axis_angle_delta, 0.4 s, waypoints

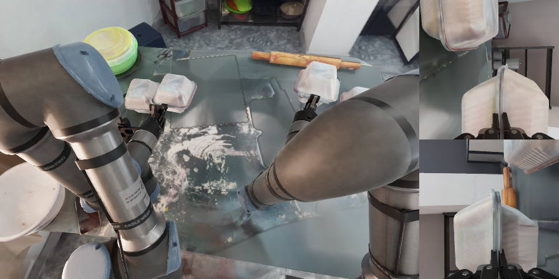R 622 -241 177, 95 -25 -20, -19 4 -98, 5. L 527 275 155, 96 0 -27, 27 -2 96, 6. Camera 65 -25 781, 49 15 -86, 19 -98 -6

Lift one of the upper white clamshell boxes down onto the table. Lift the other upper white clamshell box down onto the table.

right position: -0.1 3.1 -1.9; rotation: 0.11 0.66 0.74 3.5; gripper: 0.0
left position: -0.4 -1.2 -2.9; rotation: -0.03 0.37 -0.93 6.0; gripper: 0.0
